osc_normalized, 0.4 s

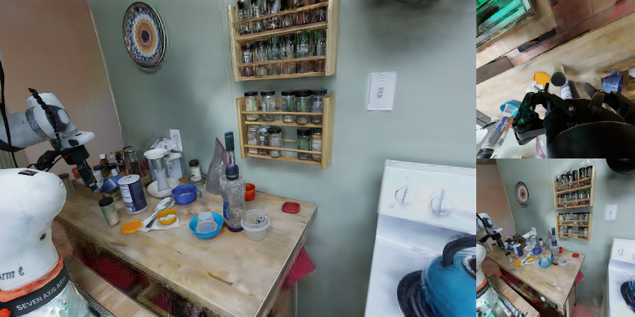R 283 276 156, 16 -10 -98, 39 92 -3, 88. Camera -70 -618 519, 77 54 -35, 54 -83 -9

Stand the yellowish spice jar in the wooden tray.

[0.001, 0.003, -0.015, 0.007, 0.006, 0.004, -0.99]
